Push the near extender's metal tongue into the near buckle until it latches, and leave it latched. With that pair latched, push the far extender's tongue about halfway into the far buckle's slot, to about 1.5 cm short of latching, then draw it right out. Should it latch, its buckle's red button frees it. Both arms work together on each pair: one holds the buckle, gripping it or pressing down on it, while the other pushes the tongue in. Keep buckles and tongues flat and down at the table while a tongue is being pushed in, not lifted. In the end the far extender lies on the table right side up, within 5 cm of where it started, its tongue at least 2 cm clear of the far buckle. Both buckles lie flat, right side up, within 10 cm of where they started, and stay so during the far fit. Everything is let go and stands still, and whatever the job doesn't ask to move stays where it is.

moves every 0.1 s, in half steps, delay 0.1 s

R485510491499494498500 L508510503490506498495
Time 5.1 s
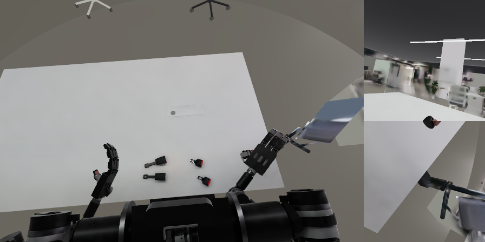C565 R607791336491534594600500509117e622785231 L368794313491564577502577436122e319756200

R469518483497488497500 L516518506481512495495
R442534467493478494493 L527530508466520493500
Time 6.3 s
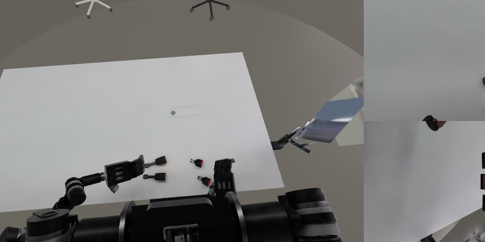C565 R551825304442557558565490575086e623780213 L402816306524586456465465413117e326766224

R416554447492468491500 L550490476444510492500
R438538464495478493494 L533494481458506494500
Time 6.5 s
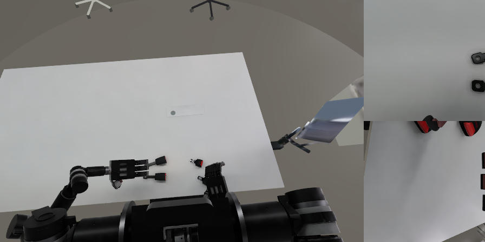C565 R541831298437561548554490584085e621780211 L408816302524573436461447425117e330769237

R457524477496484495494e480494480 L522494490472504497500
R479510487497492497500e485490476 L511498495488502499500
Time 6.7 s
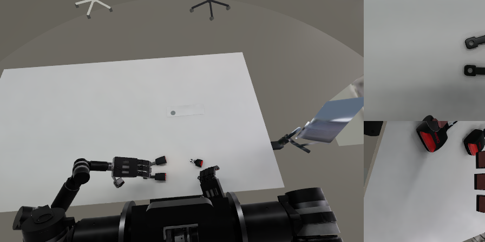C565 R535835295435563542547491588079e620780211 L411815300524562426458438434117e333769245

R498504495 L504500500
hold
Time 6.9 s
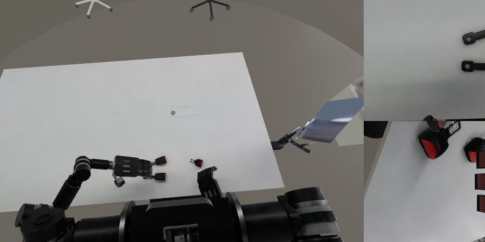C565 R534836294435565540545491589079e618779208 L412815300524560424458436436117e334770247

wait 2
R505516507499504492500 L500518500499500503500
R510532513495508483500 L499538498
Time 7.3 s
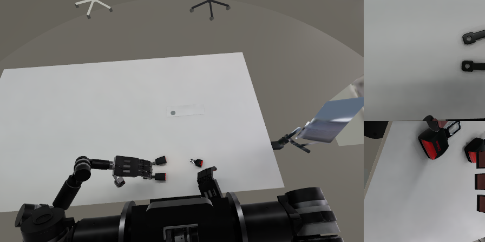C565 R534836294436566540546491588079e617779208 L412816300524560424458436436117e334770247

R509552516494510481500e441496484 L500566496499500507500
R510568518493510479500e429496492 L502590495500500509500
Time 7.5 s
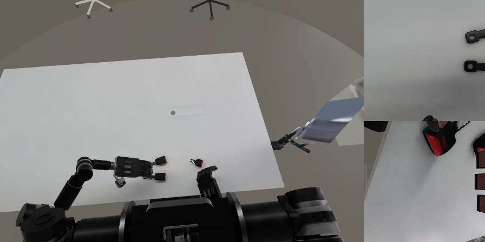C565 R535841296442571541548489587079e613779208 L412821300523561424459435436117e335771246

R506560508494506487500 L504580494499500507500
R499544503 L504564494
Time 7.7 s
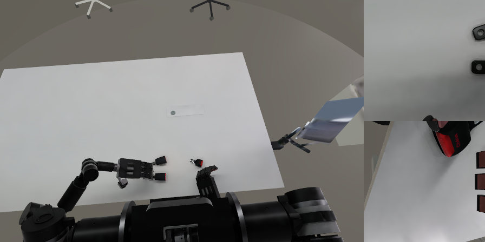C565 R537848297449576541550488586079e607779207 L412830300521561424461434436117e337772245

R500524504502500499490 L515536494500496500500
R501506508502500499490e485494491 L525514487500492500500
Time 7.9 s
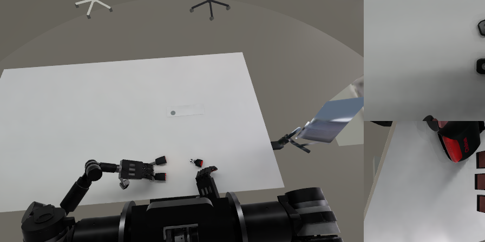C565 R537852298449576541550488585073e604780209 L413836299521561424462433436117e338774244

R502502510500500500491e486492484 L527506477500484500500
R505504507499500498489 L525502472500476500500
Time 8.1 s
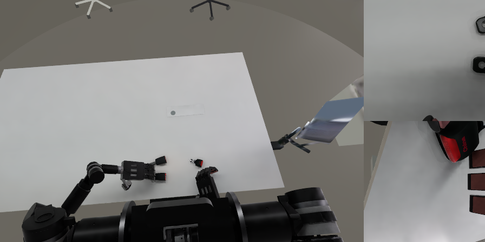C565 R537852299449575541550487586063e603779209 L416837298524561425465433434117e340775241

R502502505500500500489 L525500467500474500500
R501502502500500500487 L528502464500474500500
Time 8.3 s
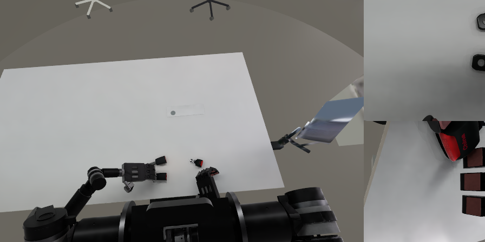C565 R537853299449576541550488586051e603779208 L418837295532561427472433431117e340776235

R500502500500500500493 L530502465500472500500
R500500500500500500492e491494489 L531500467500472500500
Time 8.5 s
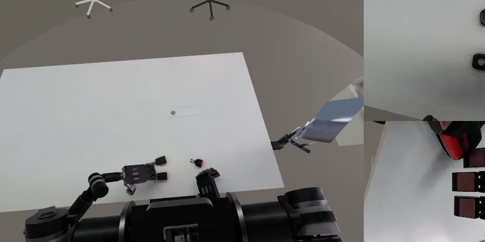C565 R537853299449576541550488586041e602779208 L421837291539561431480433429117e342777228

R500496500e490490482 L536500469500472500500
R502492499 L539502470500472500500
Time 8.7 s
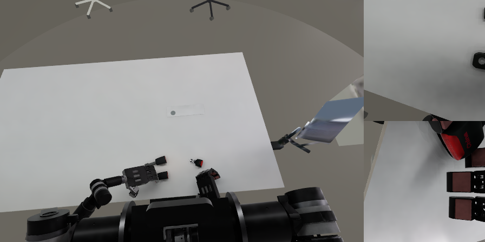C565 R537853300449576541550487586037e602779207 L425837288547561436488433427117e346779221

R500486500 L543500473500472500500
R500486500 L545500474500472500500
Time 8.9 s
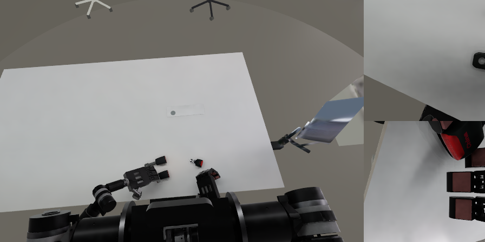C565 R537851300449576541550488586037e602778206 L429837285553561442496433426117e352780213

R500492500 L542500477500472500500
L541500480499474498500
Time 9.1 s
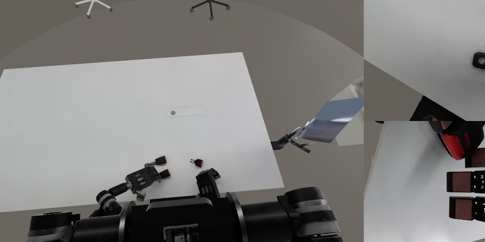C565 R537850300449576541550488586037e602778205 L433837283559562448505433426117e361781206

L521502489499490498500
L500506496500504500500
